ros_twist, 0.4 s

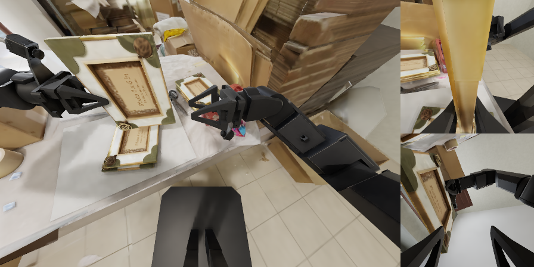R 394 32 246, -16 99 1, -93 -15 34, 60. L 441 266 231, 10 -96 -25, -98 -14 14, 20. Base. Camera 217 24 438, 50 -1 -86, 0 -100 2

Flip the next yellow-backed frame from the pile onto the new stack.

right_twist: {linear: {x: 0.070, y: 0.092, z: -0.007}, angular: {x: -0.02, y: 0.00, z: -0.03}}
right_gripper: {position: 0.060}
left_twist: {linear: {x: -0.095, y: -0.011, z: 0.019}, angular: {x: -0.05, y: 0.38, z: 0.02}}
left_gripper: {position: 0.006}
cmd_vel: {linear: {x: 0.000, y: 0.000}, angular: {z: 0.006}}
